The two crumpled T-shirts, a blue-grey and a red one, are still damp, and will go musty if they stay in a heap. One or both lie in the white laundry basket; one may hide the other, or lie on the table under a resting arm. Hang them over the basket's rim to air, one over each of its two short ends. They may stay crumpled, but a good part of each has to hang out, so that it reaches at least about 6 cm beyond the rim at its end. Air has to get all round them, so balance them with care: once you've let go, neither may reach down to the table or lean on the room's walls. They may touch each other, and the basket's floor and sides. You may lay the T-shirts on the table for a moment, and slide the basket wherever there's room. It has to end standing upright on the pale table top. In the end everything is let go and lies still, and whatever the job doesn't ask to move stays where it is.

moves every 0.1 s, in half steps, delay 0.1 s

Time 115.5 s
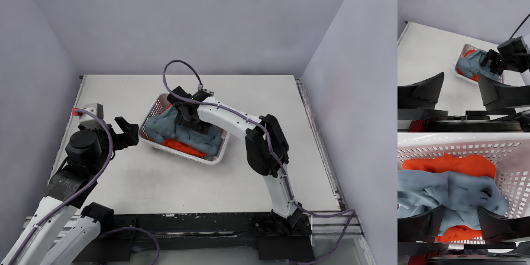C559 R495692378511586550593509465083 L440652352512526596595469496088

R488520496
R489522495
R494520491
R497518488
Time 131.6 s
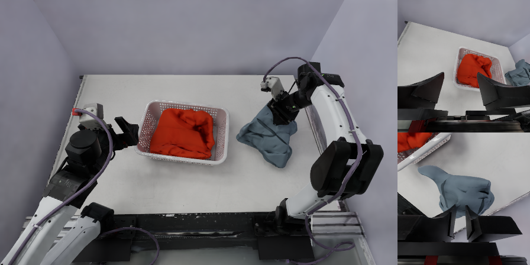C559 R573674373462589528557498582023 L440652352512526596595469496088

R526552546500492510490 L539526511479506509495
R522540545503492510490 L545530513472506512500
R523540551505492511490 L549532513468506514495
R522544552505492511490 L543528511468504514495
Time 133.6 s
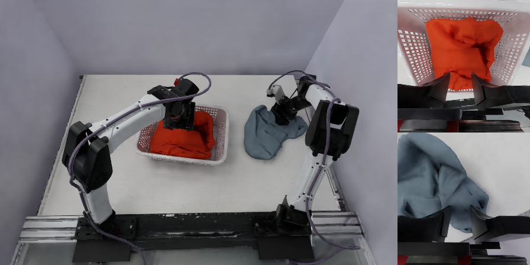C559 R590705397461588527554498584049 L483681367505592540599499488057

R486432485497498510516 L485494470489500505500
R479432475497498510537 L492490477493500503500
R473432469497498510537 L492490480493500503500
R470428463499498509537 L494488484
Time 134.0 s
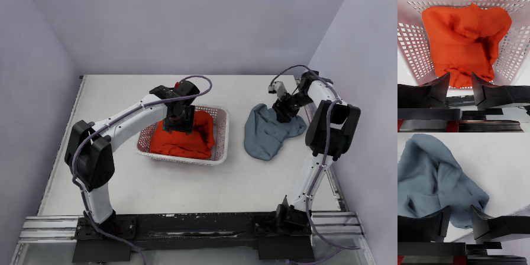C559 R590701396461588526554499584050 L482682364504593537599501488057

R468428465499498509537 L497488490
R469436468499498509537 L501488496
R473446466497498510537 L501492498
R472454467496498509537 L502492501
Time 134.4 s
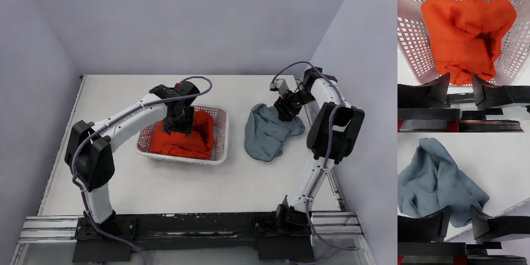C559 R590695395461588528554497584050 L482681363503594534599501488057

R470454466496498509537 L502492504
R469452468496498509537 L502494504
R469454468499500509537 L500498503
R469458471499500509537
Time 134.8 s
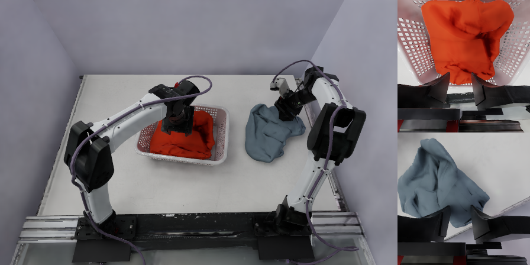C559 R589693393461588527554498584050 L482680363503594535599501488057

R473464473496500509537
R473472473496500509537
R473480473493500510537
R474478474493500510537
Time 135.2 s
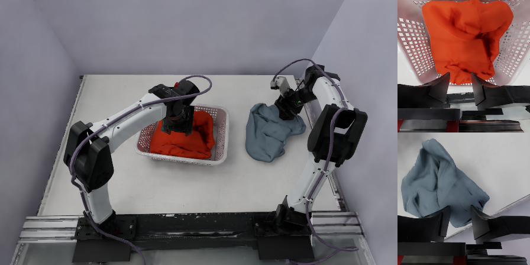C559 R589691393461588529554496584050 L482680363504593535599501488057

R474478474495500511537
R478480476496500509537
R482482484497500508537
R488492489498500506537
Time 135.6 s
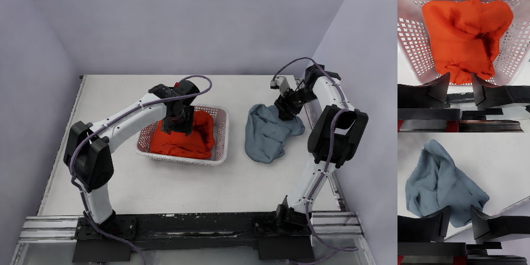C559 R586687391459587527554499584049 L482680363504593535599501488057

R493504493498500503537
R500508497497500500537
R500508500498500499537
R502504504500500500537
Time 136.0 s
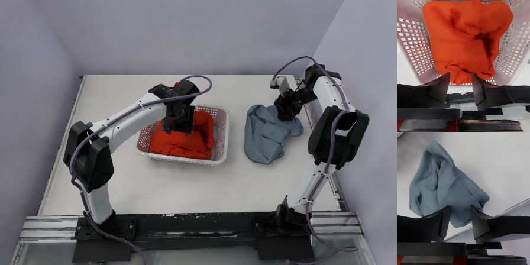C559 R585688390457587526554501584049 L482680363504593536599501488057

R502504504501500498537
R502504504501500498537
R502504504500500500537
R502504504501500498537
R502504504501500498537
R502504504501500498537
R502504504500500500537
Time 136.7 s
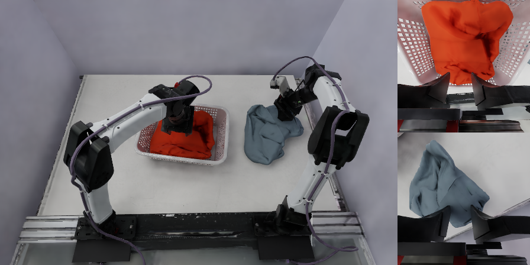C559 R585688390457587526554501584049 L482680363504593536599501488057

R503504502500500500537
R503504502500500500537
R506526505500500500533
R510550507500500500533
R513572507500500500529
R515584506498500499529
R516588509500498500524
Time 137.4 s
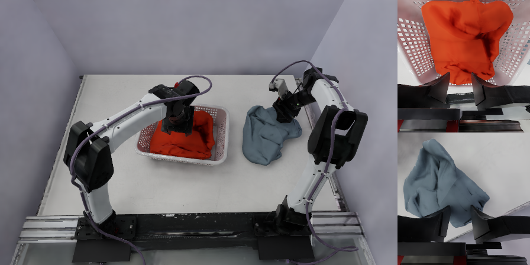C559 R585695390457587526554502584049 L482680363504593536599501488057

R519584511501498498524
R519560511503498500489
R516536509504498498489
R513516507504498498490
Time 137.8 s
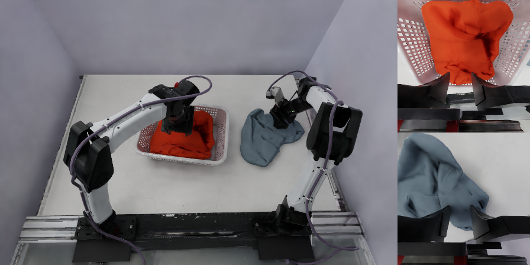C559 R586704391457587526554502584041 L482680363504593536599501488057

R510510503
R510510497
R508510496
R508510496
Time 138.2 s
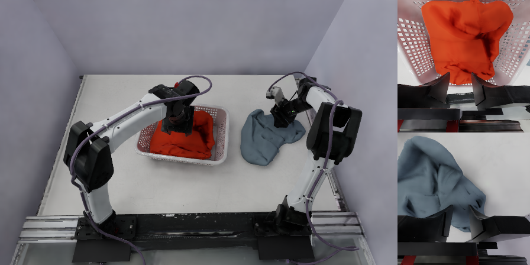C559 R587705391458587527554500584040 L482680363504593536599501488057

R517486490
R525464486
R515444486499510502509 L503526507
R501428488499522502509 L505554513
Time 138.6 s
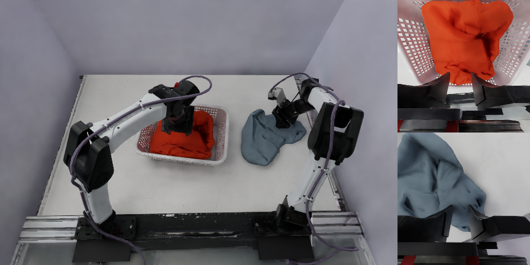C559 R590705390457587526554502584042 L482681363504593536599501488057

R477414498501536498520 L508578520
R461406506504548498514 L513590527
R454416506501554498523 L516592533
R454438506498554499514 L514590535
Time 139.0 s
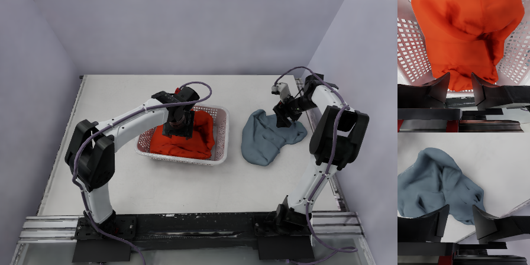C559 R585693390463586535568500573069 L483692364503594535599501488057

R467454506498550499509 L511578533
R485470504498540499500 L507554527
R489468505500534497513 L505546523
R490464507502530497513 L503542520
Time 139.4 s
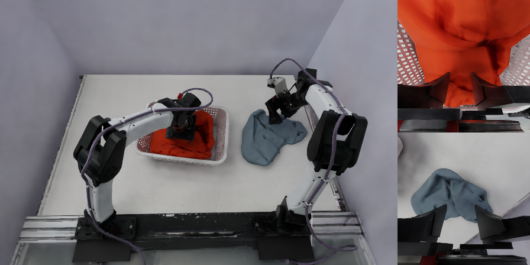C559 R581691390468587537579503561082 L485698367505593537599500488057

R487462508503528495510 L500546517
R485460507505524496500 L496550512
R490462507505524496500 L496548512
R491464506505522496500 L496544512
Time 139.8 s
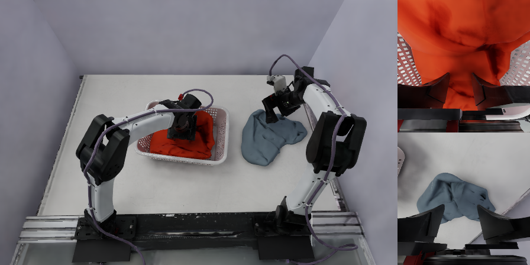C559 R579689391471587539584503555087 L485702368505593537599500489057

R491466506505522496500 L496542512
R490466507505520496500 L496542509
R493468507505516496500 L496540509
R497472505505512496500 L495540506
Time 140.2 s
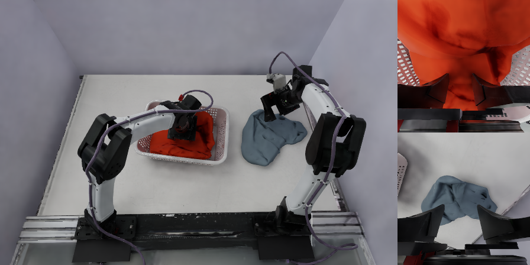C559 R578688391474588540587503549087 L485703369505593538599499488057

R498472506508510496500 L495538506
R500472507508508496500 L495538506
R500472507508506496500 L495538506
R498476506507504497500 L495538506
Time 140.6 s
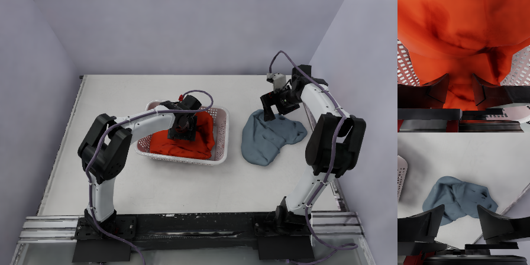C559 R578687391476588542588502547087 L485703369505593537599499488057

R499484504504504498500 L497534505
R502492504 L495532504
R502498504 L495530504
L495530504
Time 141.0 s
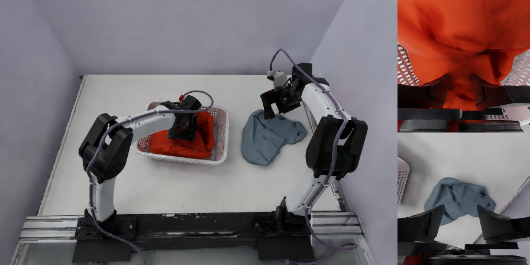C559 R578685391477587544589501545087 L485703369505593537599500488057

L495530504
L495530504
L495530504
L495530504
R499498504 L495530504
L495530504
L495530504
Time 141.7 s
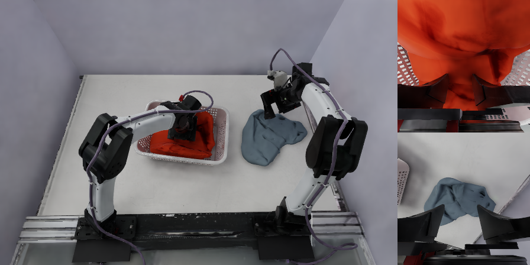C559 R578684391478587544589500545087 L485703369505593537599500488057

L495530504
R500504497 L495530504
R500504497 L495530504
R509532491 L495526504
R516560484 L495520504
R524586478500498500500 L495520504
R524598473 L495520504
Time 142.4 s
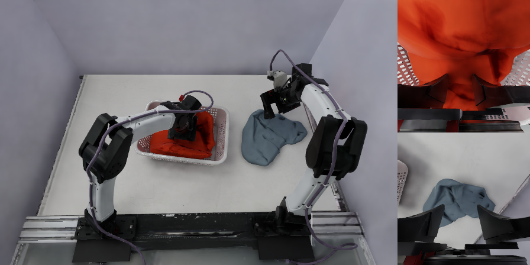C559 R578689390478587544589500545087 L485703369505593537599500488057

R523572485 L495520504
R517558497504494501500 L495520504
R509554501504494501500 L495520504
R505562494500494503500 L495520504
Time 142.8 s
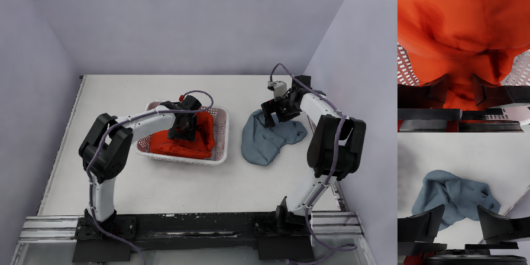C559 R581698389478587545589499545087 L485703369505593537599500488057

R504558488 L495520504
R504552488 L495520504
R503544490 L495520504
R501544488 L495520504
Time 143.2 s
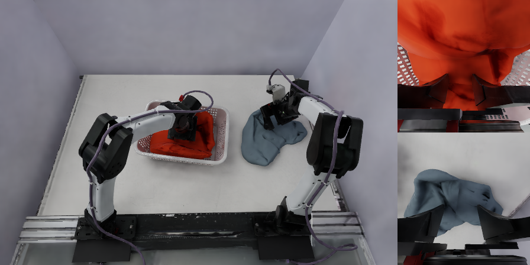C559 R582702389478586545589499546087 L485703369505593537599500488057

R501546488 L495520504
R502546487 L495522504
R502548487 L495520504
R503548485 L495520504
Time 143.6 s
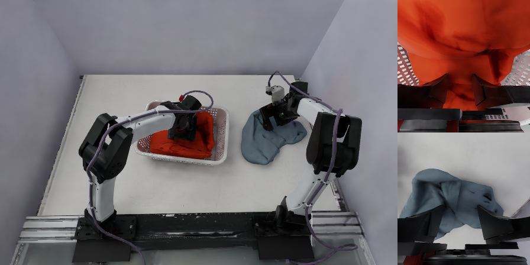C559 R581704390477586546589499546087 L485703369505593537599500488057

R504546484 L495522504
R507544480493498500500 L495522504
R507542480493500500500 L495520504
R508542479493500500500 L495520504
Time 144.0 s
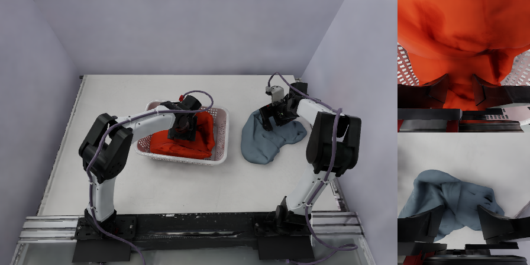C559 R581704390476585547588499547087 L485703369505593537599500488057

R506542477493500500500 L495520504
R506542477491500499500 L495520504
R506540477492500497500 L495520504
R506538477491498496500 L495520504
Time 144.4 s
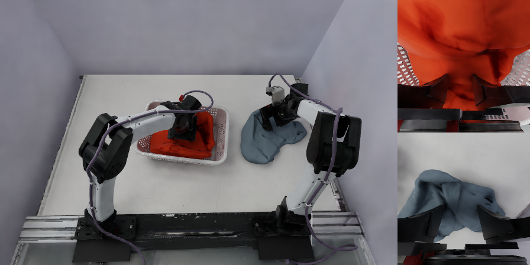C559 R581704391475584548588500547087 L485703369505593537599500488057

R506538477491498496500 L495520504
R506536477491500496500 L495520504
R506538477491500496500 L495520504
R506538477491500496500 L495520504
R506536477491498496500 L495520504
R506536477491498496500 L495520504
R506536477491500496500 L495520504
R506536477491500496500 L495520504
R500500500500500500500 L500500500500500500500
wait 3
R502488494495500497500
R503474490489500495500
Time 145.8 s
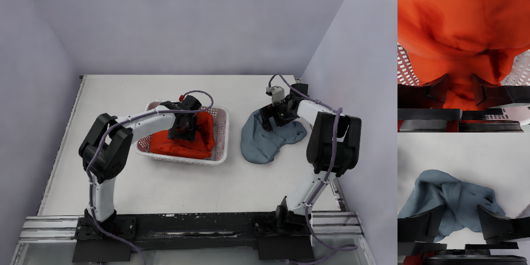C559 R581704391475584547588500547087 L485703369505593537599500488057

R512474479489500495500
R523476468490500493500
R522500466494500495500
R518510468
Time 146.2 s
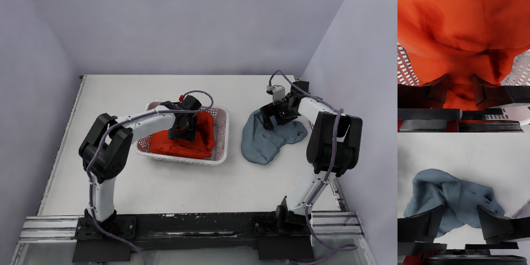C559 R582703389476586545588500547087 L485703369505593537599500488057

R514512471
R510516475
R509518477
R507524476
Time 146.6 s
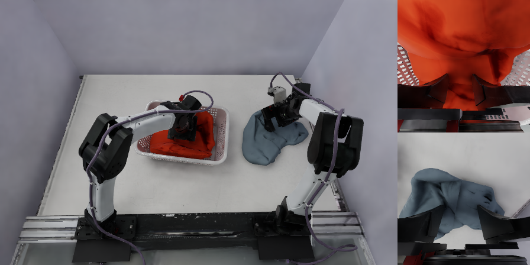C559 R583704389476586546589500546087 L485703369505593537599500488057

R507528476495498497500
R507534476494500495500
R510536475494500495500
R509536474491500496500
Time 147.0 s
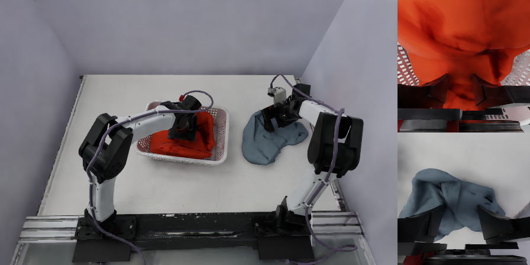C559 R582705389475585547588500547087 L485703369505593537599500488057

R510534475491500496500
R510534475491500496500
R509534474491500496500
R509534474491500496500
R509532474490500493500
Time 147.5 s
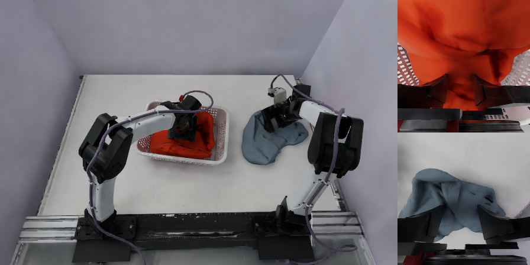C559 R582705389474584547588501547087 L485703369505593537599500488057

R510532475490500493500
R510532475490500493500
R510532475490500493500
R510532475490500493500
R509532474490500493500
R510532475490500493500
R510532475490500493500
R509532474490500493500
R500500500500500500500
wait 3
R503508500 L500504500
R503514500 L500508500
R503520500 L500512500
R503524500 L500514500
R503524500498500499460 L500514500500500500490
R502524497498500499460 L500514500500500500490
R503526495497502498469 L500514500500500500493
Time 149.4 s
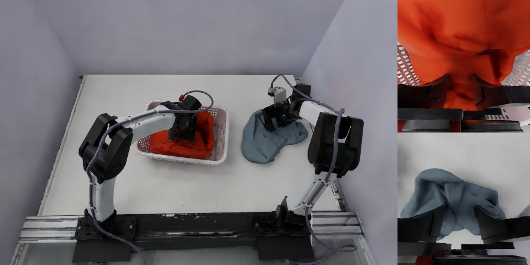C559 R582704391474582550588499547051 L485703369504592538599500488051

R504534484492502497495 L501516498
R501528481491502499500 L501516498
R501528481491502499500 L501516498
R501526481491502499500 L501514498
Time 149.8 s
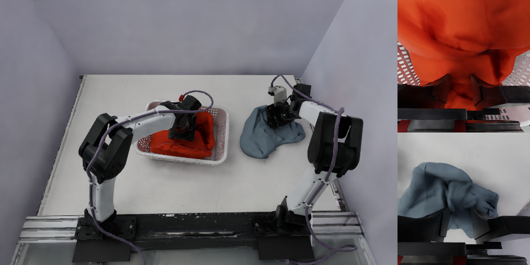C559 R583705392474582551588499547050 L485703369504592538599500488050

R501524481491500499460 L501514498498500499460
R500524480490500500460 L501514498498500499460
R500524480490500500460 L500518497497500500460
R500524480490500500460 L491522491495500504472
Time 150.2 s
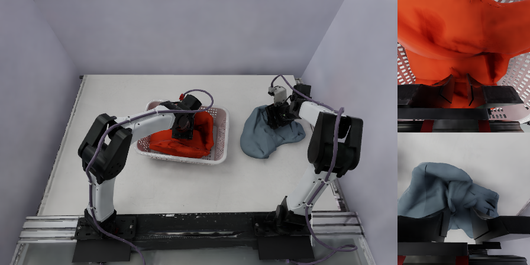C559 R583705392474582551588499547048 L486703370507592540599498487028

R500524480490500500460 L490522490494500505473
R500522480490500500490 L490520490494500505473
R500522480490500500490 L490520490494500505474
R500522480490500500490 L490520490494500505490
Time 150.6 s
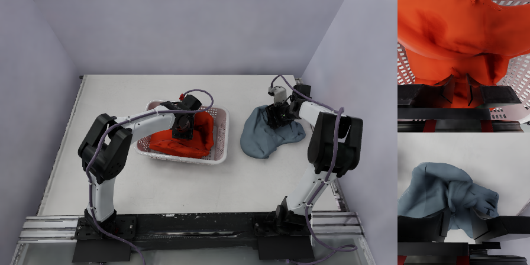C559 R583705392474582551588499547047 L487703370507591540599498487027

R500522480490500500490 L490520490494500505490
R500522480490500500490 L490520490494500505490
R500522480490500500490 L490520490494500505490
R500522480490500500490 L490520490494500505490
R500522480490500500490 L490520490494500505490
R500522480490500500490 L490520490494500505490
R500522480490500500490 L490520490494500505490
R500522480490500500490 L490520490494500505490
R500522480490500500490 L490520490494500505490
R500522480490500500490 L490520490494500505490
R500522480490500500490 L490520490494500505490
R500522480490500500490 L490520490494500505490
R499502484490500500490 L491500491494500505490
R501480488490500500490 L494480495494500505490
R501450488490500500490 L494454495494500505490
R500422490490500500490 L494428495494500505490
R499396492494500501490 L494402495
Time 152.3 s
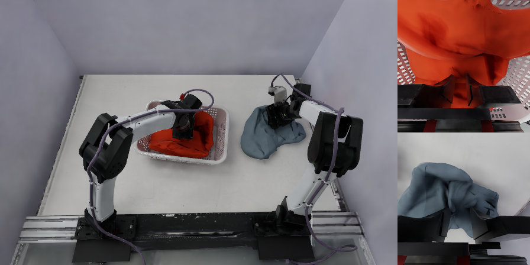C559 R583704390475585547589500546047 L486702370505593537599500487026

R498370503 L500380500
R498348513509500501490 L502370501
R498332516514498500490 L500364497
R496356512516498499490 L496392495504500498486
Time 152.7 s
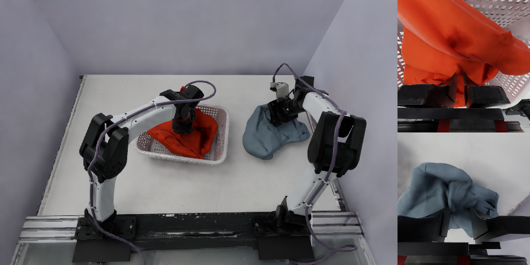C559 R584692390475587542589503546047 L487688371504593536599500488009

R495386506516500502490 L493408490503500500491
R494416501514498500490 L491424489503500500492
R500500500500500500490 L500500500500500500492
R500500500500500500490 L500500500500500500492
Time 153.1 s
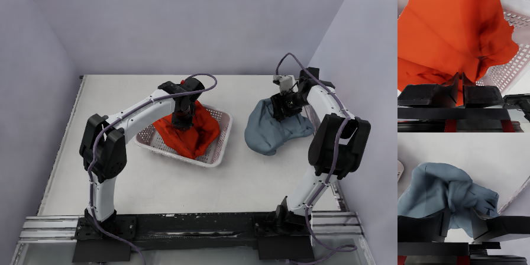C559 R584690388476588540589504546047 L486686370503594535599501488009

R500496503
R498484506 L502488501
R498468513510498500490 L503476502
R497464515512498501490 L502474501
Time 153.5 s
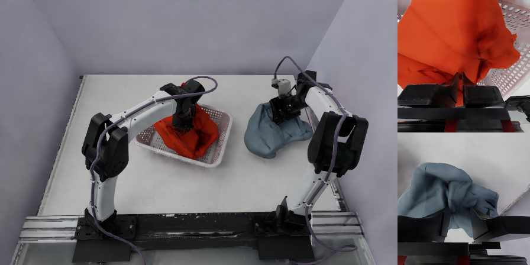C559 R584693387476590537589505545047 L486688370502594533599503488009

R497462515512498501490 L502474501
R497462515512498501490 L502472501
R497464515512498501490 L502474501
R498464513512498501490 L502474501
R498464513512500501490 L502474501
R498442513510500503490 L502452501
R497422510509498501490 L502428501
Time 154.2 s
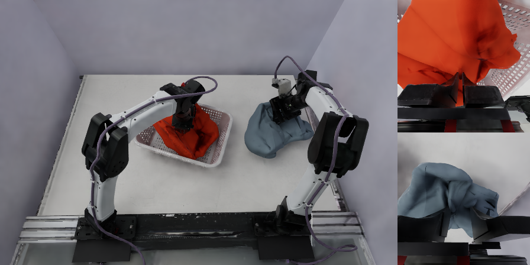C559 R584691388477589539589504545047 L486688370502594533599502488009

R497412505506500502490 L502410501
R496418492 L498406496
R494428481495500504490 L494412491
R495434477492500504490 L491418489
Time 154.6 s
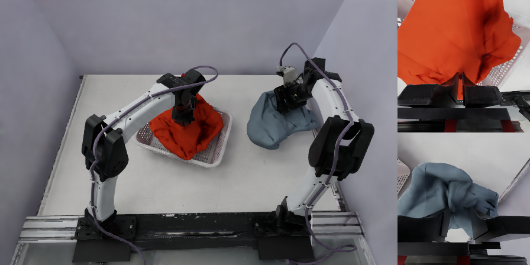C559 R585674391477586545589500546047 L487673372505593537599500488009

R494460478490500503490 L489436487
R492484480490500503490 L491460489495500504492
R494504481490500503490 L491488489493500507492
R494510484490500503490 L493500490491500506492
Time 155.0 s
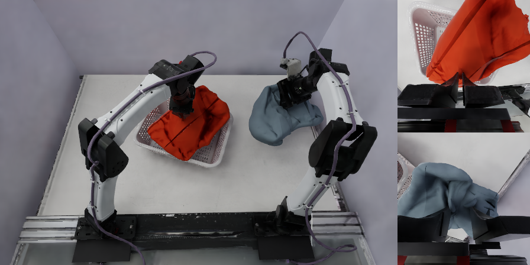C559 R584670389477587543589501546047 L487663371506592538599499488009

R497508490493500503490 L498502496493500507492
R497506493 L500504500494500505492
R498506496 L503504502494500505492
R498504499 L502512501494500505492
